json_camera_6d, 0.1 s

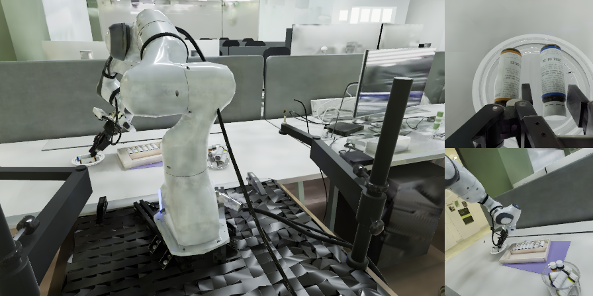R -577 19 1237, -60 79 -11, -55 -31 77, 32. Camera 525, 0 -93 -38
{"arm": {"position": [-0.577, 0.019, 1.237], "rotation": [-0.581, -0.522, -0.624, -0.552, -0.311, 0.774], "gripper": 0.032}}

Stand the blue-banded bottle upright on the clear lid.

{"arm": {"position": [-0.586, 0.029, 1.244], "rotation": [-0.596, -0.514, -0.617, -0.532, -0.323, 0.783], "gripper": 0.032}}
